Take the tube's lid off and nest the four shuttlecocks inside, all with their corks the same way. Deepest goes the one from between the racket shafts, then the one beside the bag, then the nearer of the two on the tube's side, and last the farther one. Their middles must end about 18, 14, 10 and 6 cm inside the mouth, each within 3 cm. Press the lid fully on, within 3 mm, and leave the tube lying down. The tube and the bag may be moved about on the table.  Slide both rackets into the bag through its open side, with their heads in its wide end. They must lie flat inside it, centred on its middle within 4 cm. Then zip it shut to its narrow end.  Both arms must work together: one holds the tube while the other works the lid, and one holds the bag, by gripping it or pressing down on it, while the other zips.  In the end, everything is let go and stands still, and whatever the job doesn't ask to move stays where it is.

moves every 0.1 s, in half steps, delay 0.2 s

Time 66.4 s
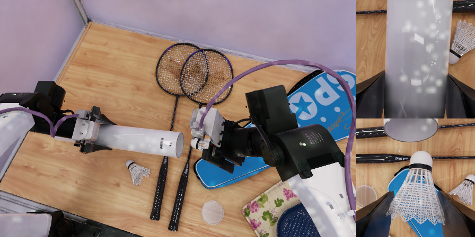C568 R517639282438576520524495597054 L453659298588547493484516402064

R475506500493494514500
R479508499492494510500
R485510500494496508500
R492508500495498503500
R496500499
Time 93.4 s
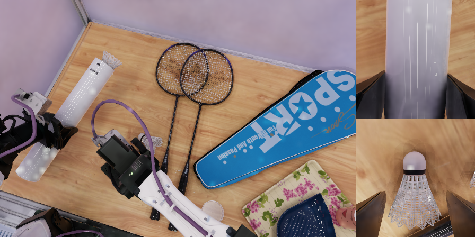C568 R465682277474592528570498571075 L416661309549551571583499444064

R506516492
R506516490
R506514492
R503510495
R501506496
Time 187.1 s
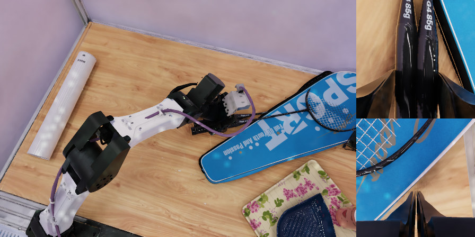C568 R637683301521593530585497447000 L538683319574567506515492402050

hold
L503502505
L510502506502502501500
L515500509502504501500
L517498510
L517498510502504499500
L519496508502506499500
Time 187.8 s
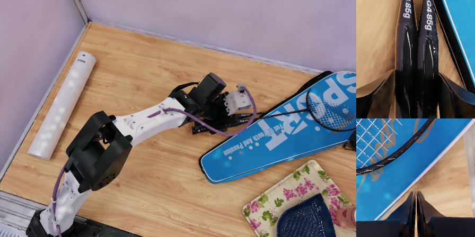C568 R637683301521593530585497447000 L539684320573568505514493401050

L520496507502506499500
L520496507502506499500
L515496500
L512496497
L509496494
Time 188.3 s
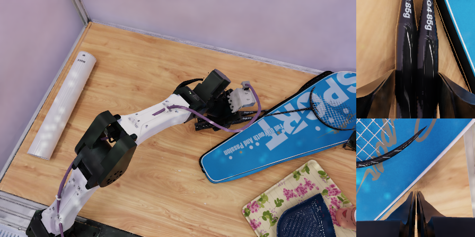C568 R637683301521593530585497447000 L542684323573568505512494401050

L509496494
L509496494
L509496494
L509496496
L509496494
L507496494
L507496494
L507496494
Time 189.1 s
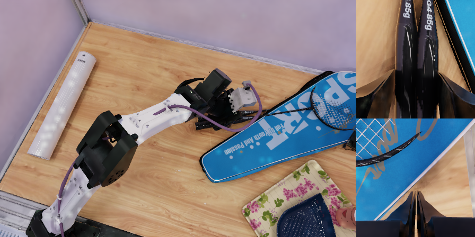C568 R637683301521593530585497447000 L542684323573568505512494401050

L507496494
L505496497
L505498497
L505498497
L505496497
L503496497
L504498499
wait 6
L501498504
L499498504
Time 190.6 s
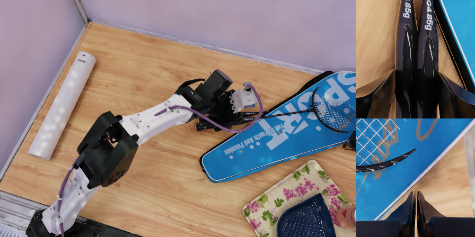C568 R637683301521593530585497447000 L543684322573568503510494401050

L499498504
L499498504
L499498504501498498537
L499498504499498498537
L495500503500498500529
L487508499497496505500
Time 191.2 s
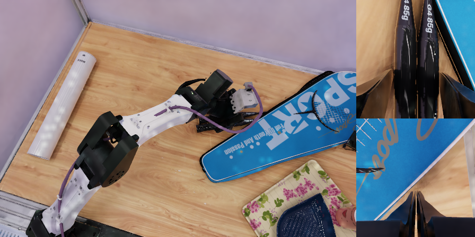C568 R637683301521593530585497447000 L544682322575566503509495401084

L485510500498496507500
L485510500498496507500
L485510500498496507500
L485478500498496507500
L487448499498496507500
L490414501497498505500
L498378507
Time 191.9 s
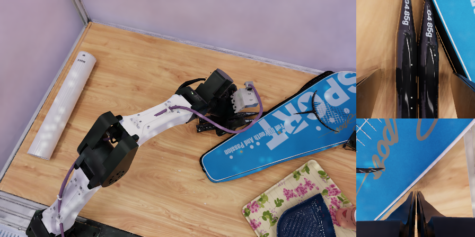C568 R637683301521593530585497447000 L543683321574568502509493401086

L497368513498494494500
L488382511490490494500
L478408512466476488500
L472424518445466481500
L467444523426458476500
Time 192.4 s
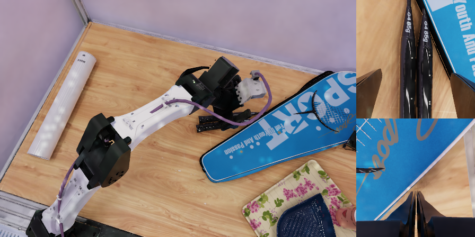C568 R637683301521593530585497447000 L544668323574567502512490401086

L467448525419454474500
L477450523414456473500
L484454519412460471500
L490460517410464472500
L491470521408464472500
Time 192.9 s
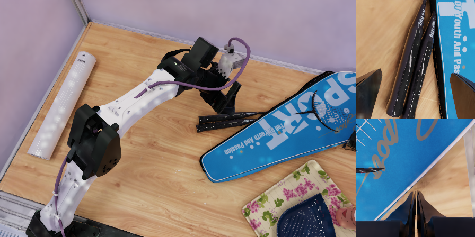C568 R637683301521593530585497447000 L536663328581559498536447423086

L488484524405468475500
L485488522401470478500
L489494520410476480500
L490496519421480481500
L499508511446488485500
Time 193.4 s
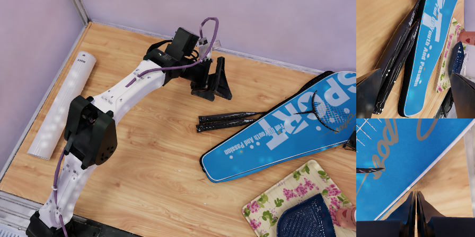C568 R637683301521593530585497447000 L532662333589544490541412477086

L503524505468496488500
L504528499483500492500
L501530498488502495500
L499524496491502496500
L499516498495502497500
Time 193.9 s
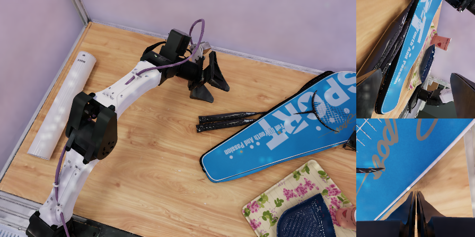C568 R637683301521593530585497447000 L532662334592538488538408493086

L499516498495502497500
L499516498
L498516499
L498516499
L498512499
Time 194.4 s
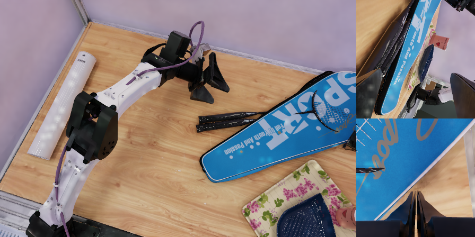C568 R637683301521593530585497447000 L532663334592537486536407494086

L498504501
hold
L499496502
L499496502
hold
hold
L500496500
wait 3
L501512498
L505528497
L507542494
L510550491
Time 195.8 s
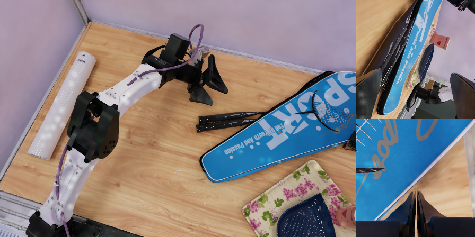C568 R637683301521593530585497447000 L532666334592536486536407495086

L521546478500504500500
L529538468500506500500
L542526454500508500500
L551516441502512499500
L555510434502512499500
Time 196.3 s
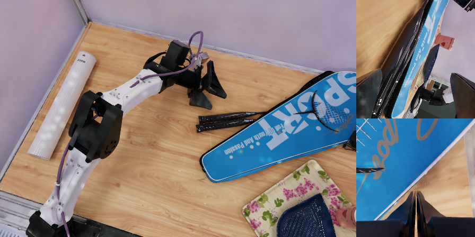C568 R637683301521593530585497447000 L533672331592536485536407495086

L554504436502512501500
L549504442501510502500
L543500450502508501500
L538498457
L528500472
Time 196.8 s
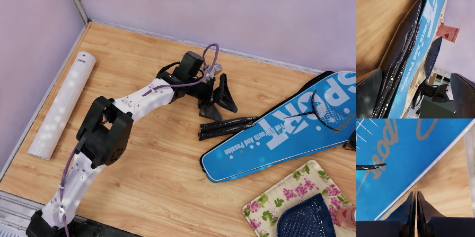C568 R637683301521593530585497447000 L542673319590536476535407492086

L523500477502500501500
L522494482
L522494482504500501500
L523494477
L525492477504502501500
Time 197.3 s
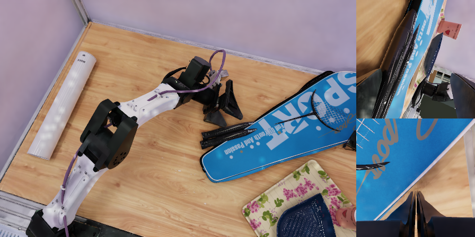C568 R637683301521593530585497447000 L544674316590536474535407492086

L525492477
L524492479
L521492484
L517492487
L517492487
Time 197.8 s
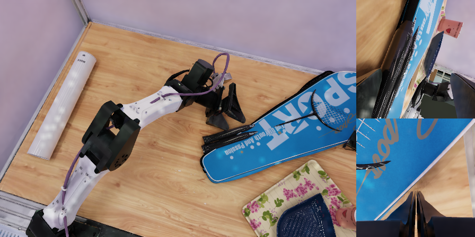C568 R637683301521593530585497447000 L546674314590536473535407492086

L515492488
L515492488
L515492488
L514490490
L509488494
